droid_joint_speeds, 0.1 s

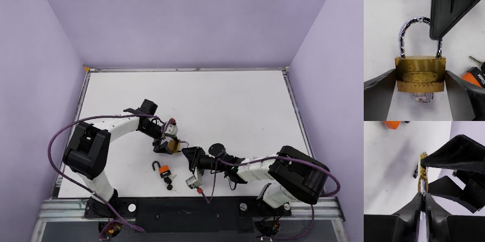R joints 52 85 18 41 -20 -98, 206 9 92, 24 89 -40, 12 38 92, 8. L joints -25 100 59 -35 57 70, 246 57 79, -23 -81 -54, -97 25 4, 67. Camera -156 7 953, 51 1 -86, 0 -100 -2

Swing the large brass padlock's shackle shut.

[-0.01, -0.01, 0.00, -0.01, -0.02, -0.01, 1.00, 0.00, -0.03, -0.04, 0.05, -0.01, -0.05, 0.71]
